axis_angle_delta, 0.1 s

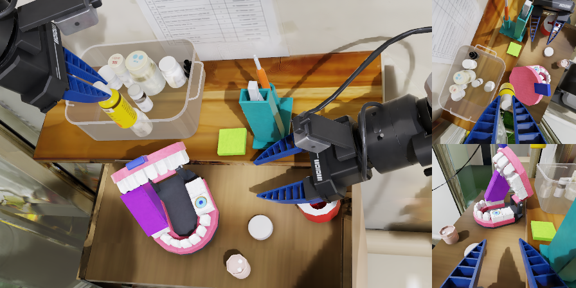R 432 -28 25, -19 93 -31, 98 20 0, 50. L 474 163 217, 14 -32 -94, -90 -43 1, 18. Camera 151 -195 717, 42 31 -85, 14 -95 -28

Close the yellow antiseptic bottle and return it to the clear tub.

right position: 0.0 0.0 0.0; rotation: -0.31 0.62 -0.72 0.1; gripper: 5.0
left position: 1.6 2.7 -1.1; rotation: 0.00 0.00 1.00 6.9; gripper: 0.0
